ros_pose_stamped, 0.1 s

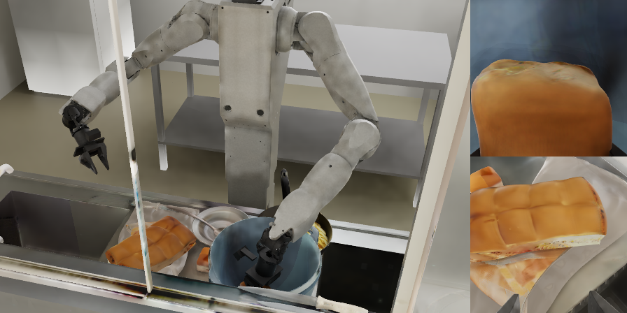R 491 -395 283, 47 67 -58, 82 -57 0, 40. L 687 191 80, 4 -20 -98, -91 40 -12, 57. Base. Head 0 56. Camera 1793 431 1342, -79 -22 -56, -27 96 0
right_pose: {position: {x: 0.4913, y: -0.3955, z: 0.2829}, orientation: {x: -0.787, y: -0.410, z: -0.408, w: 0.213}}
right_gripper: {position: 0.0401}
left_pose: {position: {x: 0.6869, y: 0.1912, z: 0.0799}, orientation: {x: 0.538, y: -0.836, z: 0.098, w: 0.037}}
left_gripper: {position: 0.0566}
base: {forward: 0.0000, left: 0.0000, turn_left: 0.000}
head: {pan: 0.000, tilt: 0.982}

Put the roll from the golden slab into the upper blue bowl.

right_pose: {position: {x: 0.4913, y: -0.3955, z: 0.2829}, orientation: {x: -0.787, y: -0.411, z: -0.408, w: 0.213}}
right_gripper: {position: 0.0405}
left_pose: {position: {x: 0.6902, y: 0.1938, z: 0.0655}, orientation: {x: 0.541, y: -0.834, z: 0.100, w: 0.035}}
left_gripper: {position: 0.0716}
base: {forward: 0.0000, left: 0.0000, turn_left: -0.001}
head: {pan: 0.000, tilt: 0.984}
